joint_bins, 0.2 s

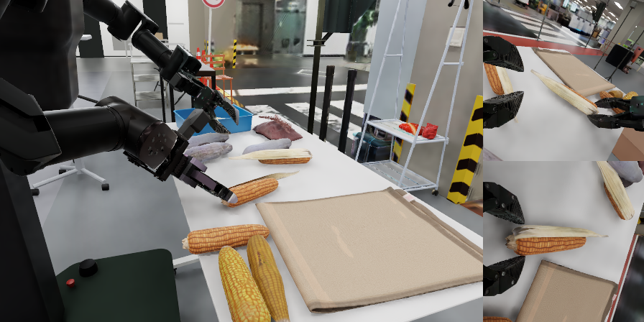R joints 13 -51 31 -129 -47 34 -39, 360 -192 21, 71 10 -70, 30 -94 17, 53. L joints -60 62 -95 -105 -5 -11 -2, 436 52 126, 39 -81 -44, -61 13 -78, 33. Camera 189 -874 426, 26 88 -40, 96 -28 0

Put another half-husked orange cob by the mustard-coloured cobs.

128 129 128 128 128 128 127 130 128 128 128 128 128 128 128 86
